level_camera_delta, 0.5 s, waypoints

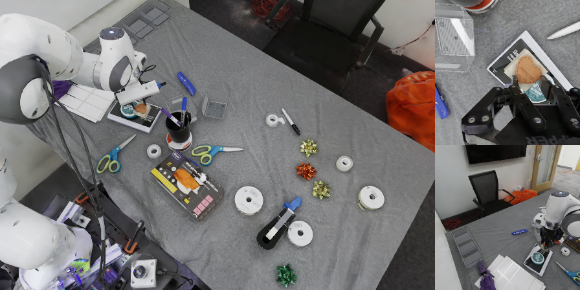R -302 950 660, -1 100 -1, -92 -1 -40, 41. Camera 1052, 0 89 45, 100 0 0

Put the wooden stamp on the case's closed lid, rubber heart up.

R501514499500501499460
